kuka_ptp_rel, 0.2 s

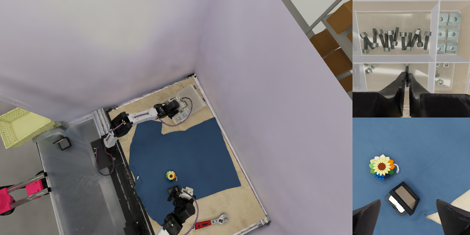R joints 15 85 66 -36 -23 -22, 330 -159 140, 39 51 -77, 73 -68 -9, 89. L joints 4 125 93 -25 -2 -4, 512 343 23, 53 7 -85, 14 -99 0, 5. Camera 385 24 1313, 10 21 -97, 91 -41 0

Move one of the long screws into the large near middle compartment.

L: PTP_REL {A1 0.00, A2 -0.23, A3 -0.27, A4 0.14, A5 0.00, A6 -0.01}
L: GRIP(0.0)
